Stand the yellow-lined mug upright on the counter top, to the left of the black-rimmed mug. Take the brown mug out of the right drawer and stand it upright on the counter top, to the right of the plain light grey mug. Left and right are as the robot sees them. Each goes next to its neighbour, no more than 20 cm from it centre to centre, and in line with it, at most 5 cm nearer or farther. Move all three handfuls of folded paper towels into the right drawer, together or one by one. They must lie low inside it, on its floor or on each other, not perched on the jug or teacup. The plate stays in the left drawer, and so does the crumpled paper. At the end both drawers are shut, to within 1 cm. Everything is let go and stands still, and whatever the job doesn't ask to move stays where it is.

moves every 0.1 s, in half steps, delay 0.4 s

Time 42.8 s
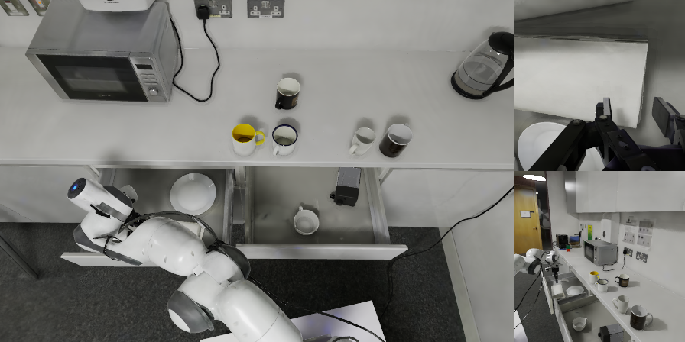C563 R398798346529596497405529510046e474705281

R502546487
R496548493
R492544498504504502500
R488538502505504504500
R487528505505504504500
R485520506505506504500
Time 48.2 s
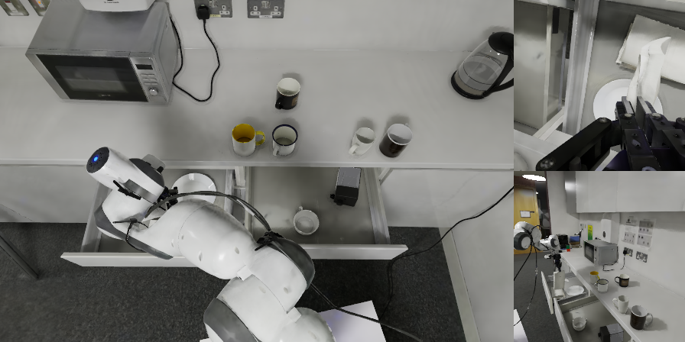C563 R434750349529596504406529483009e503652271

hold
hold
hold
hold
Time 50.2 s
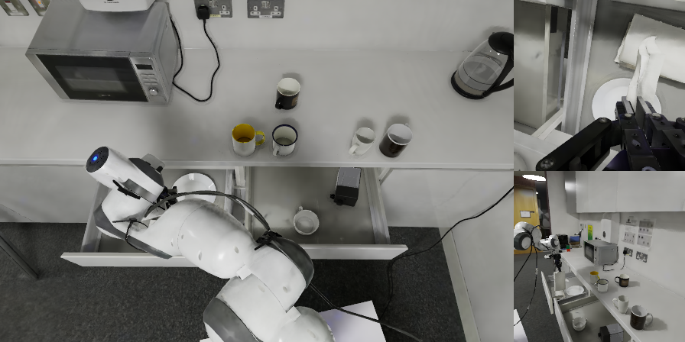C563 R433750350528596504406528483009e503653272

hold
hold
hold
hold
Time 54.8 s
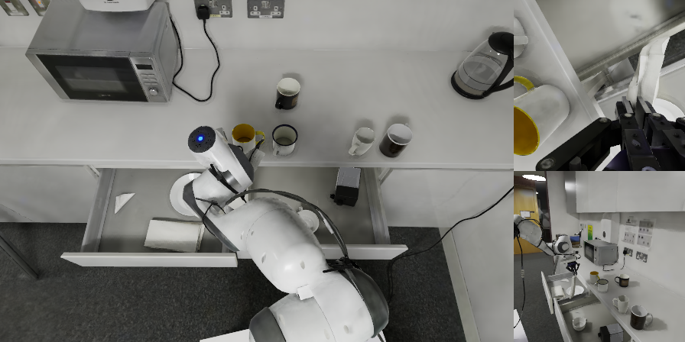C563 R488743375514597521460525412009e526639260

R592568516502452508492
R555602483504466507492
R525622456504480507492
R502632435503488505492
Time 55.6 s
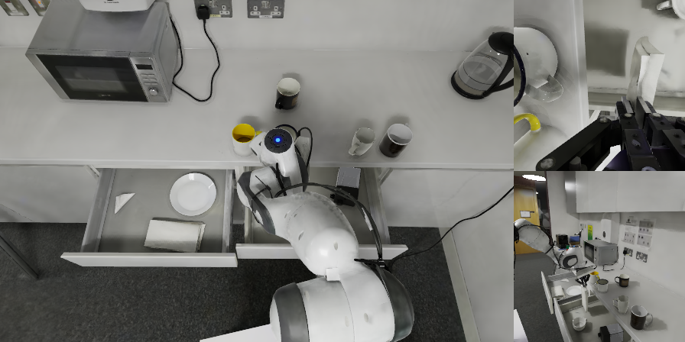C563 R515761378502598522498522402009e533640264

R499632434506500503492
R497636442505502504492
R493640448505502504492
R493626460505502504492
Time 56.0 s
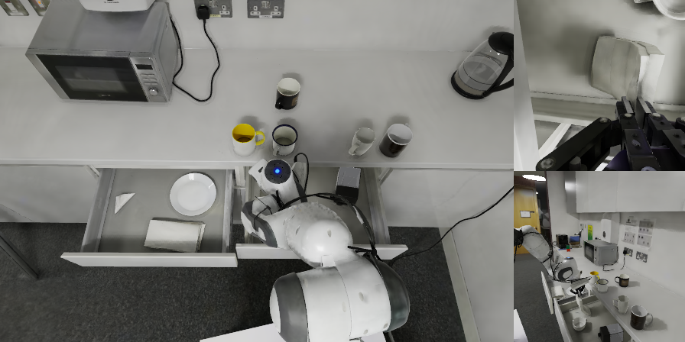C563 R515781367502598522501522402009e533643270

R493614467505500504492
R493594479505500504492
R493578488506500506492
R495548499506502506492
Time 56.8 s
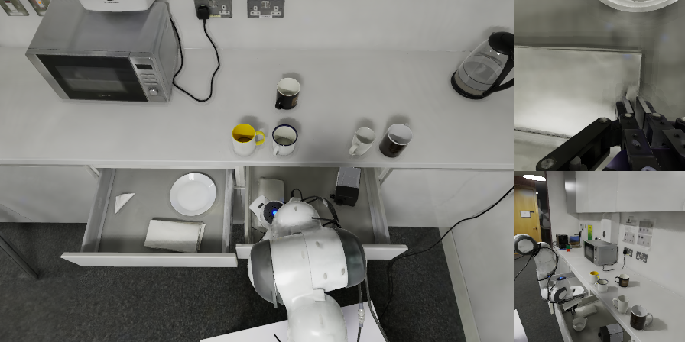C563 R516814354502597522501522402009e524657286

R496510505503502505527
R496508505502500503518
R498504504502500503510
hold
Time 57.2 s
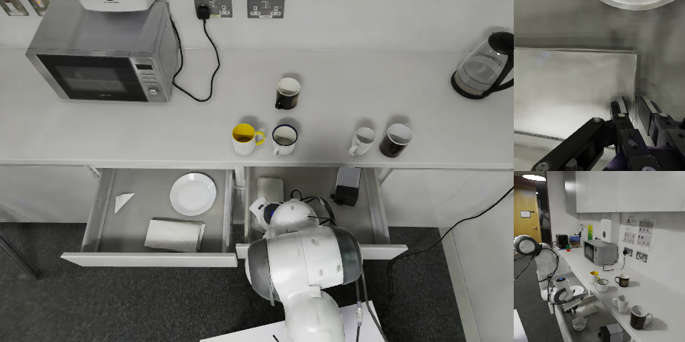C563 R515814354502597523500523403028e523659287

hold
hold
hold
hold
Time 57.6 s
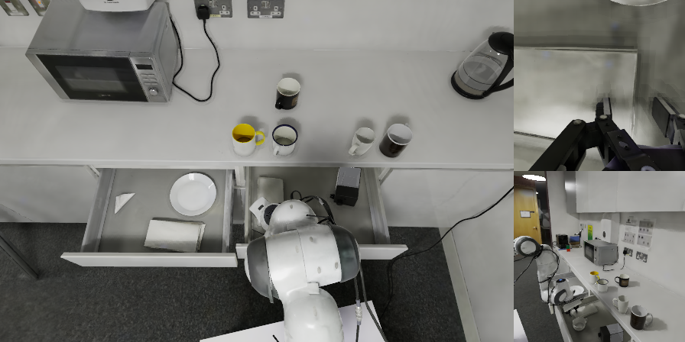C563 R515815355500597524500524403046e523660288

hold
hold
hold
hold
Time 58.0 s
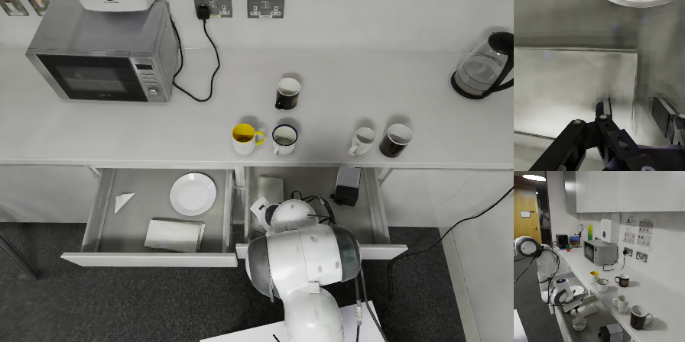C563 R515815355500597524500524403046e523660288

hold
hold
hold
hold
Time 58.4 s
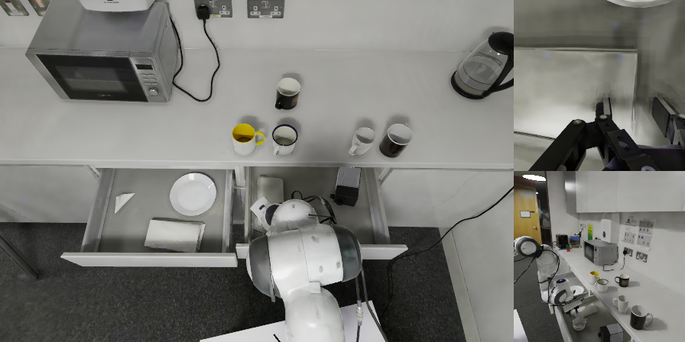C563 R515815355500597524500524403046e523659288

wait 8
R497466499499504498500
R494436501499508498500
R489396502499514498500
R488366500500518500500
R474354494500528500500
R461356488500536500500
R428388479500548500500
R402420473500556500500
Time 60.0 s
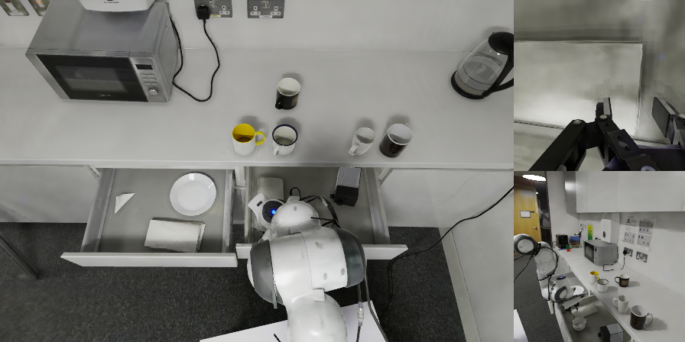C563 R513806357501597524498524403046e524654282

R375454470500564500500
R364478476502568499500
R354492487503574498500
R349500494503578498500
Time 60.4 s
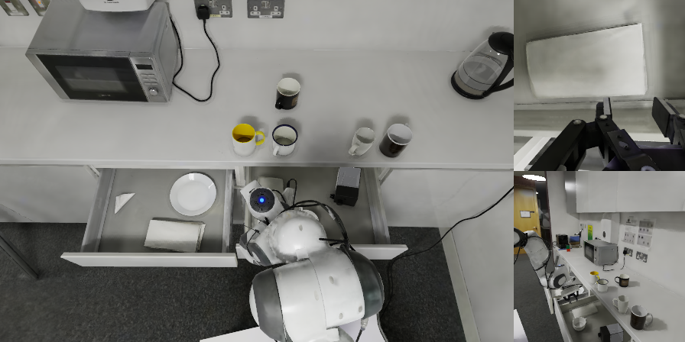C563 R504787357507597524479525405046e523644269

R341506501505580497500
R336514504502582496500
R329518503502584496500
R322522503501584497500
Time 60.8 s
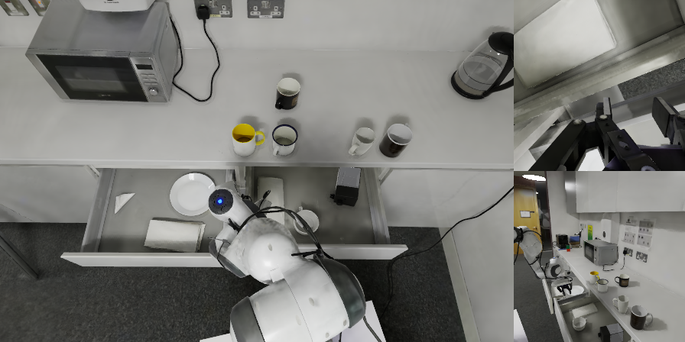C563 R482783351514597521449525418046e514643263

R319524502502584496500
R316526502502584496500
R314530501502582496500
R311532500501582497500
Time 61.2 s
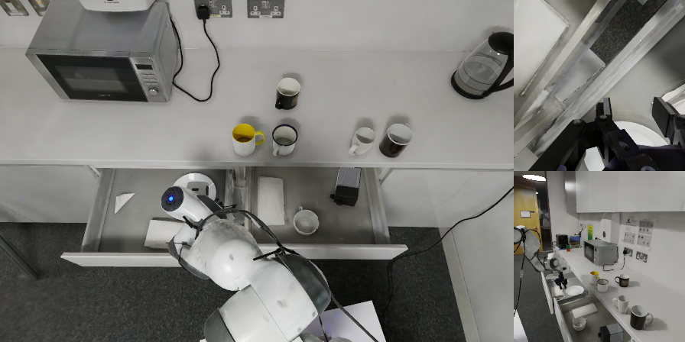C563 R458782348523596514421527444046e502649264

R314546498501574497500
R317558499501568497500
R338586499501550497500
R355608500502534499500
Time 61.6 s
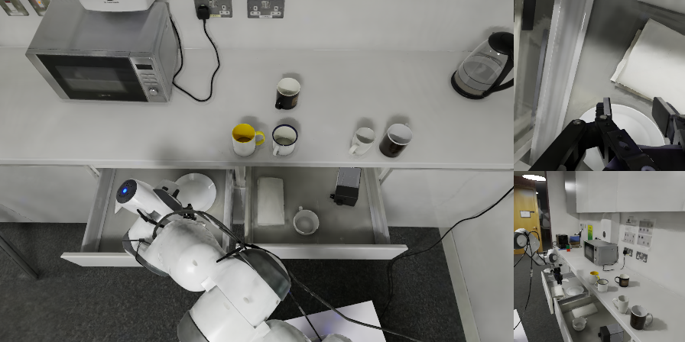C563 R433782346528596505406529480046e488661268

R380616500500520500500
R400614498500512500500
R427582498500508500500
R448552498501506502500
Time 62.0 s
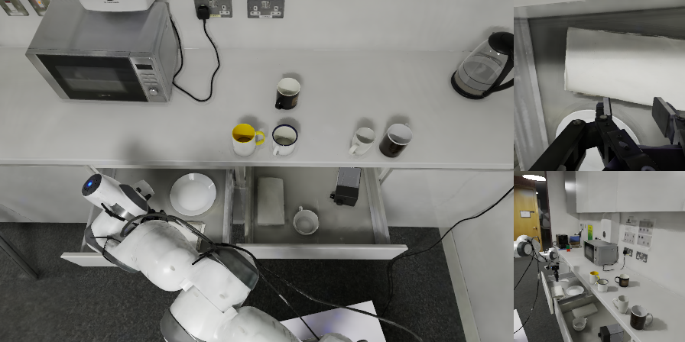C563 R411788345529596498405530507046e477680272

R463526496
R472512491
R479508487
R482512485
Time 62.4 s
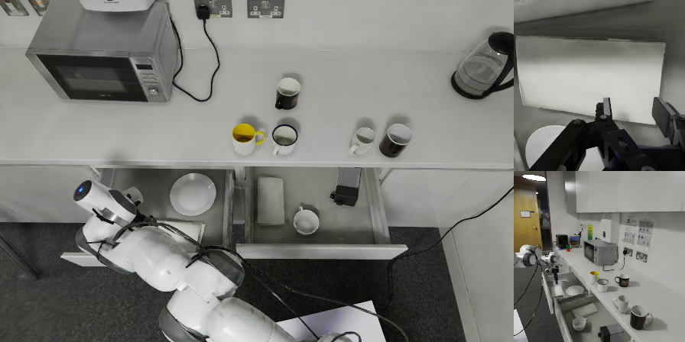C563 R402801345530595497405531510046e471697275

R486514487
R489512493
R495506499
hold
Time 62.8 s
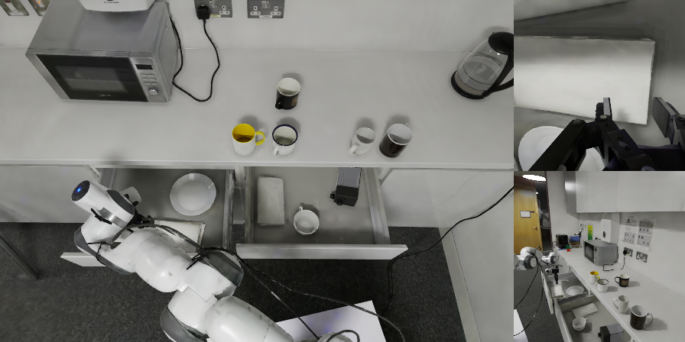C563 R400801345529596497405529511046e470702275

R502496503
R504496502
R503496501
R503498498
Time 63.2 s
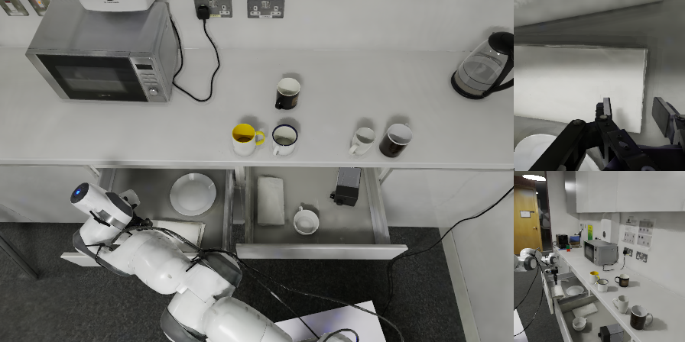C563 R398803344529596496405529512046e469704275

hold
hold
hold
hold
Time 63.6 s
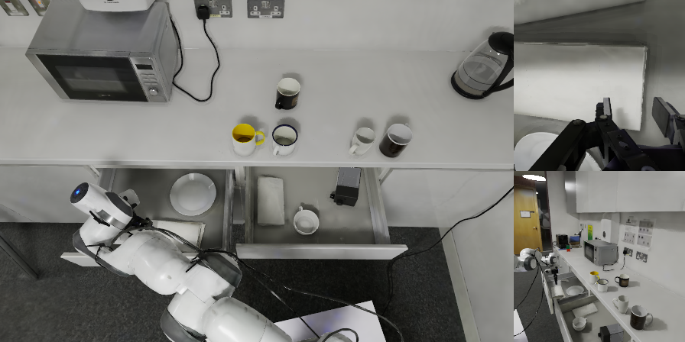C563 R399803344529596497405530512046e469705275

hold
R503518498497502499500
R505540497
R503548498
R503550501
R497544506
R492536509
R486526512503502505500
R486520515504502507500
R486516515504502507460
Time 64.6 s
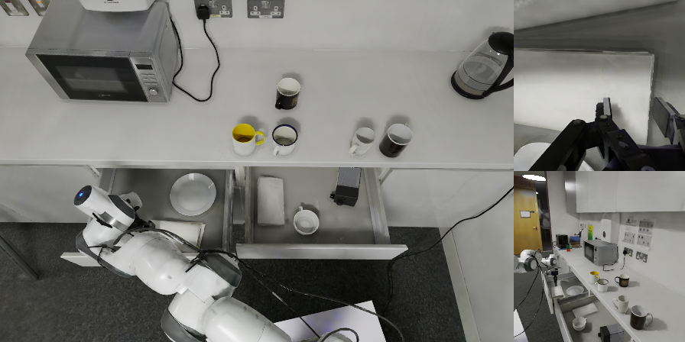C563 R401808343532595495406532512046e469707275

R486514515504502507460
R486516515503502505460
R487516514503502505466
R489516513503502505475
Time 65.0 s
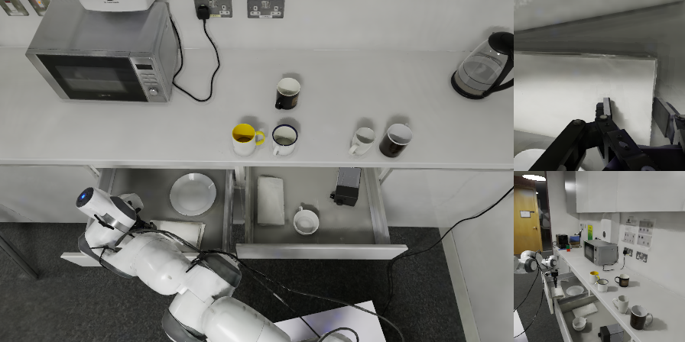C563 R401810342532595494406532512043e469708275

R496520509502502503485
R499510505501500502491
R498496504501500502492
R500472500501500502492
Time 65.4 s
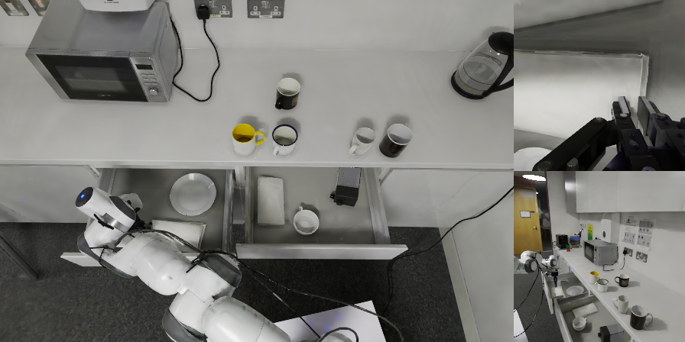C563 R400810343530595495406531513009e469709275

R501452495
R508416491
R520384486
R539352484
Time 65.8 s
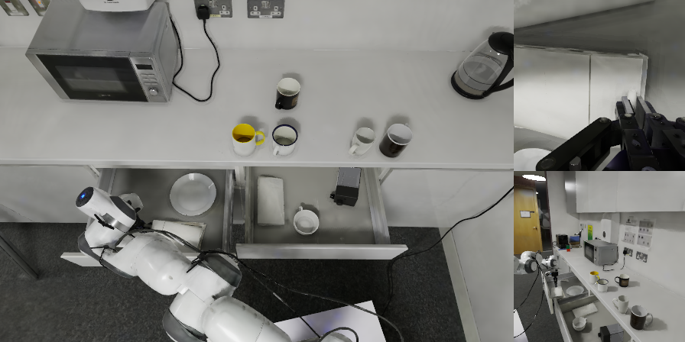C563 R400810343530595495406530513009e469708275

R557332483
R580326486499492498491
R599328487498486497491
R622340492497474495491
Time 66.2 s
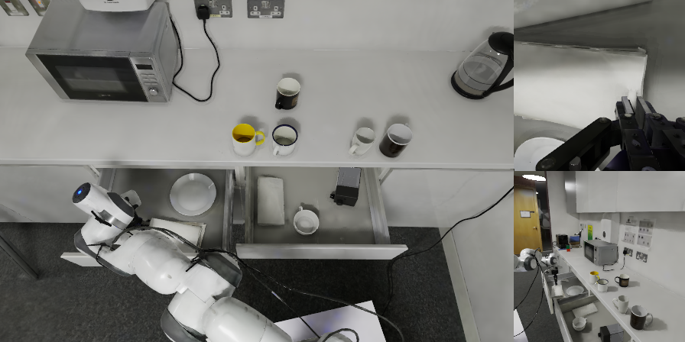C563 R399799344528596496405529514009e471699275

R636352496497466495491
R644366498497460495491
R645374500496456498491
R628394498497458499491
